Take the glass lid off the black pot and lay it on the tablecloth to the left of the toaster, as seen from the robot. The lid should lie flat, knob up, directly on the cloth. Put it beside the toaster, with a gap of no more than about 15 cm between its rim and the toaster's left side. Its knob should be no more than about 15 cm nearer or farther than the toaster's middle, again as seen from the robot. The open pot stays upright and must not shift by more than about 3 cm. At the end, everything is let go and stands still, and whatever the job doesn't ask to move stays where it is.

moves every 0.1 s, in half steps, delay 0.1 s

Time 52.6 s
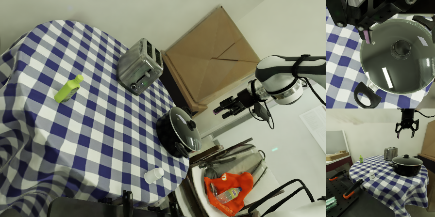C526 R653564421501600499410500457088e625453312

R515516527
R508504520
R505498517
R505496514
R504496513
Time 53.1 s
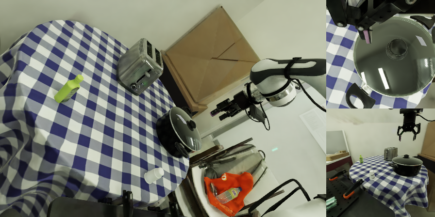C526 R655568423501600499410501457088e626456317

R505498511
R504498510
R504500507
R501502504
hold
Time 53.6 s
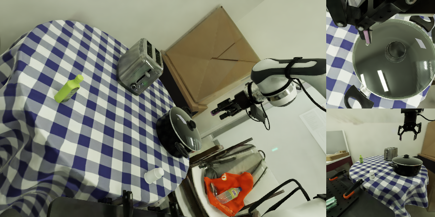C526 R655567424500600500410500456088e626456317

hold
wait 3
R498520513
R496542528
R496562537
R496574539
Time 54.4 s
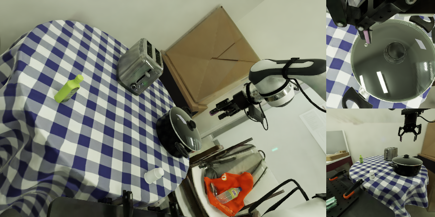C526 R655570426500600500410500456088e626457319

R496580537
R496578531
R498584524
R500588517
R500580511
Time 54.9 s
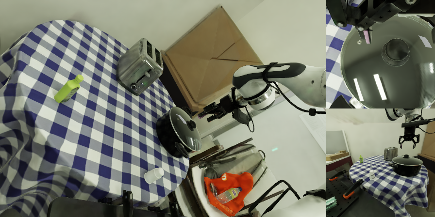C526 R655585431501600500410501456088e625464329

R498570507
R497550506
R497534506
R497516506
R496504504
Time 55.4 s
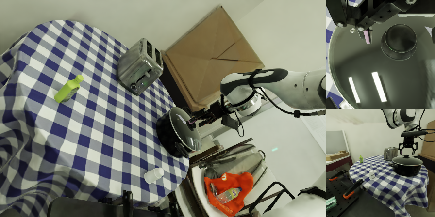C526 R655596432501600500410501456088e625469334

R496500504
R494498503
R496500501
R494500500
hold
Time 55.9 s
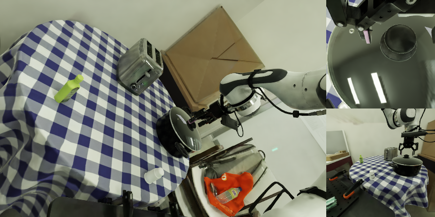C526 R655597432501600500410501456088e626470335

hold
hold
hold
hold
R500498500500500500460
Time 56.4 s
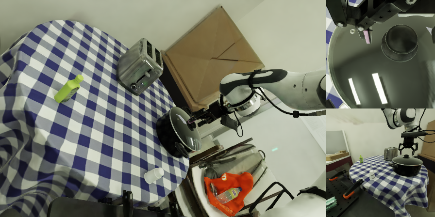C526 R655597432500600500410500456088e626470335

R500498500500500500460
R501498499500500500460
R501498499500500500460
R500500497500500500460
R499500499500500500460
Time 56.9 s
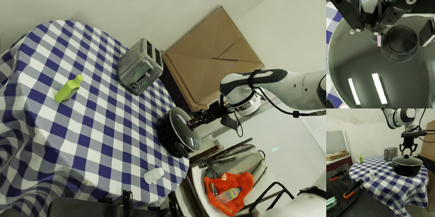C526 R655597433500600500410500456053e626470335

R499500499500500500460
R499500499500500500460
R499486499500500500460
R499474499500500500460
R499446499
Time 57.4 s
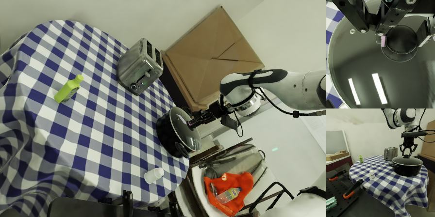C526 R655597433500600500410500456048e626469334

R499418499
R500406497
R500402494
R503424492
R506446489
R506466489494500497490
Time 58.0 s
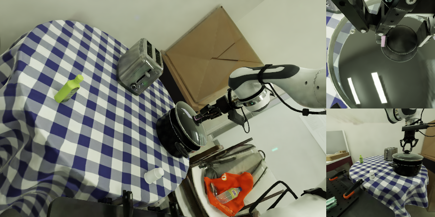C526 R654587434498600502410500456048e626466331

R507476487494500497490
R506478489494500497490
R507476490496500496490
R507476493
R503480497
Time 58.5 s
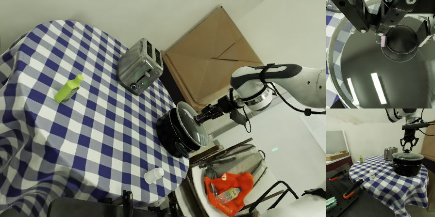C526 R654585433499600500411499455048e626465330

R499486499
R497494500
hold
R497506500
R500506500
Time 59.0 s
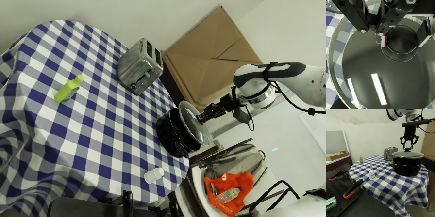C526 R654582432500600500410500455048e626464329

R503506500
R503506500
R503506500
R500506500
R500506500
R500506500
R500504503
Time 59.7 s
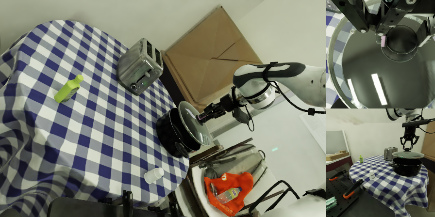C526 R655583432500600499410500456048e626464329

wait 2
R500498503
R500498503
R500498503
R500498503
R500498503
R479494498
R458490493
R421484481
R389478467
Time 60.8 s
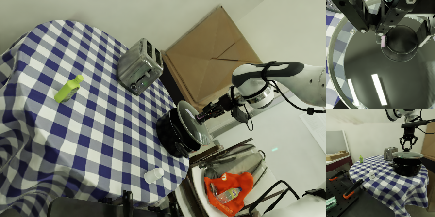C526 R652583432500600499410500456048e624464328

R354472450
R335468439
R324468430
R323472425
R327480427
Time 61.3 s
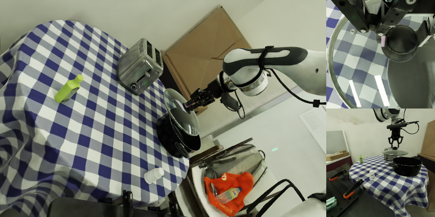C526 R623580427501600499411500455048e617459322

R329486430
R332494436
R333498440
R332502450
R331502458
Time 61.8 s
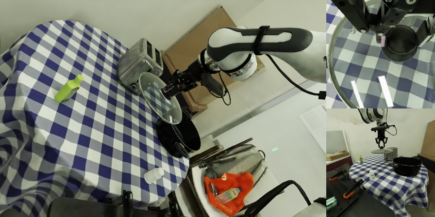C526 R588579417500600499411500455048e610456315

R330500474
R329500491
R328494522
R329490546
R338488576
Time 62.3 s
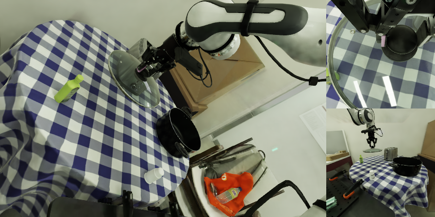C526 R554578412499600501411500455048e601458316

R343488596494502497490
R358520615494502497490
R369554626494502497490
R398612613496502496490
R422658595496502496490
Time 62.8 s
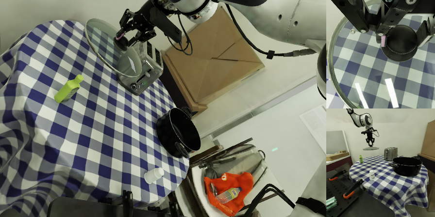C526 R527578427499600502411500455048e588473328

R448674568494502497490
R466670546494502497490
R476642533
R482618528
R485590522
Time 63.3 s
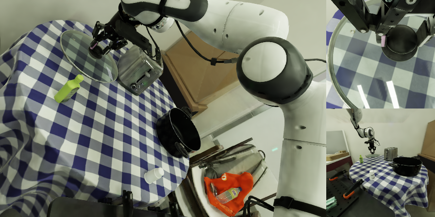C526 R519607435501600499411501455048e579498340

R488572519
R491554517
R493544513
R495534510
R497528508
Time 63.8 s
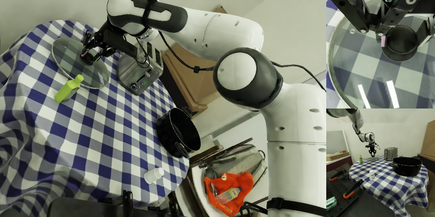C526 R518619437501600500411501455048e577508343

R498520507
R498514507
R498512507
R500510506
R500510506
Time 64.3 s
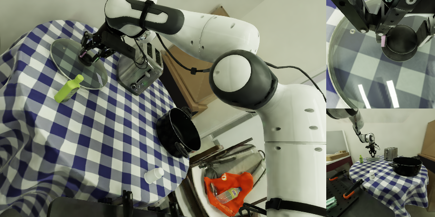C526 R518620437501600500411501455048e577510343

R500510503
R500510503
R501508501
R501504501
hold
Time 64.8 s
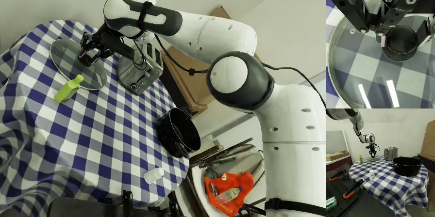C526 R518622438501600500410501456048e577511343

hold
R499500496
R499500496
R499500496
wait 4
R500498497500500500540
R500498497500500500540
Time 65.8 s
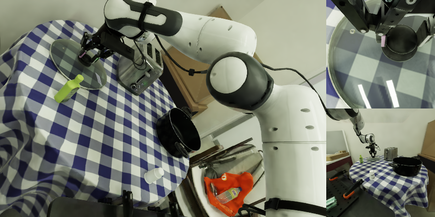C526 R518622438500600500410500456048e577511344

R500494497500500500540
R502492496499500499533
R504478493499500499524
R507464490499500499516
R512432486497500497507
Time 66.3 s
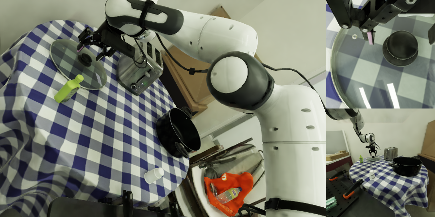C526 R516619439499600501410500456084e578510343

R515408481
R522390462494500497500
R530382447494500497500
R537398435494500497500
R542416428493500496500
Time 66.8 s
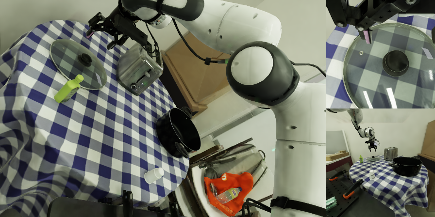C526 R516601440498600502410499456088e579500341

R542444430495500494500
R537466437495500494500
R530488450496500496500
R524502461
R519508471
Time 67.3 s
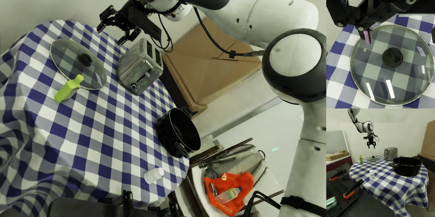C526 R519589433499600501410499456088e582487336

R516510476
R515510481
R510508485
R507504490
R506502497
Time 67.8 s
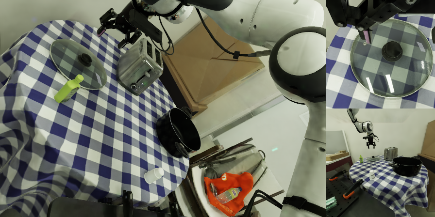C526 R521590430500600499410499456088e583484335

R504502502
R501502504
R500502503
hold
hold
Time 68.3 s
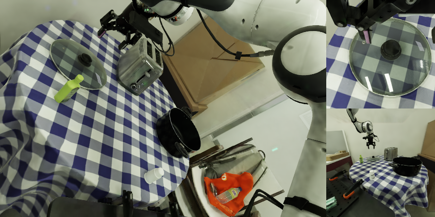C526 R522590430500600500410500456088e583483334

hold
hold
hold
hold
hold
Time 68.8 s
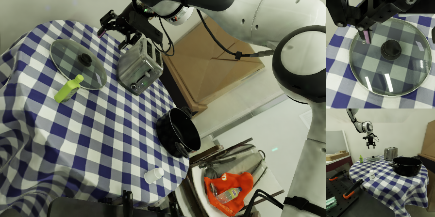C526 R522590430500600500410500456088e583483334

hold
hold
hold
hold
hold
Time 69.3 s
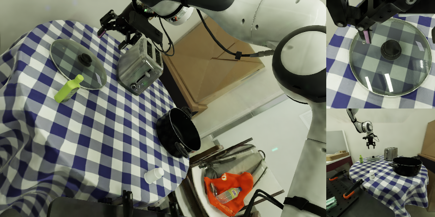C526 R522590430500600500410500456088e583483334

done
